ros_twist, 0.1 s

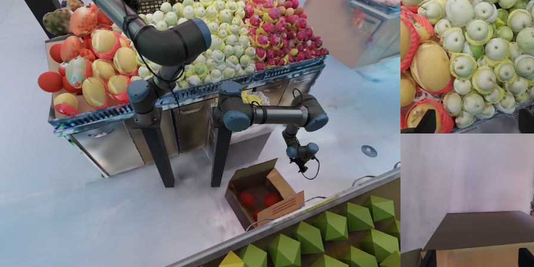R -78 -848 509, 1 -3 -100, -89 -46 1, 87. L 367 296 1469, 47 1 -88, 1 -100 0, 88. Camera -745 -70 1891, 59 -1 -80, -1 -100 0

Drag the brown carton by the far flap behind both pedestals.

right_twist: {linear: {x: -0.104, y: -0.054, z: -0.205}, angular: {x: 0.00, y: 0.00, z: 0.00}}
right_gripper: {position: 0.088}
left_twist: {linear: {x: 0.000, y: 0.000, z: 0.000}, angular: {x: 0.00, y: 0.00, z: 0.00}}
left_gripper: {position: 0.088}
